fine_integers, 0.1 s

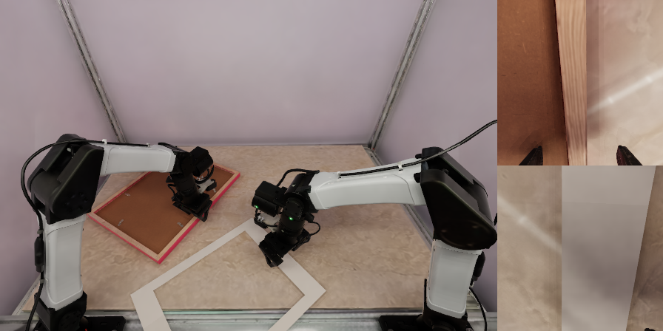R 176 -83 44, -1 10 -99, 65 -76 -9, 78. L 326 175 31, 5 -8 -100, -51 -86 4, 55. Camera -174 3 649, 77 0 -64, 0 -100 -1
17597,-8256,4393,-28533,-10470,-389,7760,32563,17549,3061,29669,-8123,1018,5513

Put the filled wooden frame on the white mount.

17330,-10093,1193,-29698,-10334,301,7809,32721,18288,2270,30110,-8124,994,5436
